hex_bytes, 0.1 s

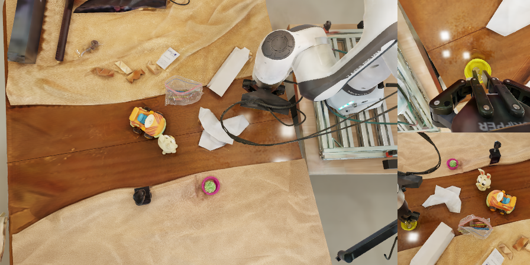R 209 912 328, 10 99 2, -97 9 21, 17. Camera 974, 0 98 21, 100 0 0

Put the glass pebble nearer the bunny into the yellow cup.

8007FF835800800800FEA
